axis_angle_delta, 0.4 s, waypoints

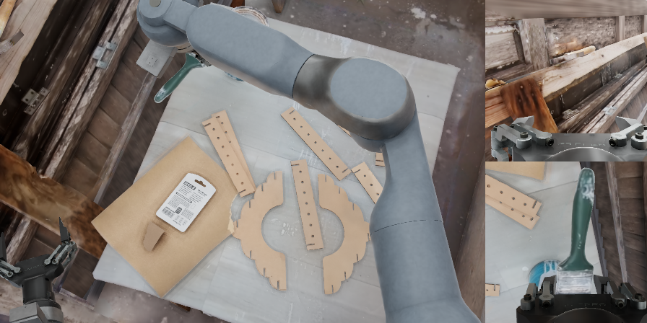R 720 -221 170, 28 -24 -93, 86 50 12, 49. L 540 206 140, 95 -15 -28, -17 -99 -3, 103. Camera 91 -7 1215, 34 -17 -93, -44 -90 0

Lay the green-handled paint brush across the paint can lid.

right position: 3.4 -8.9 1.1; rotation: 0.03 -0.06 1.00 5.5; gripper: 3.9
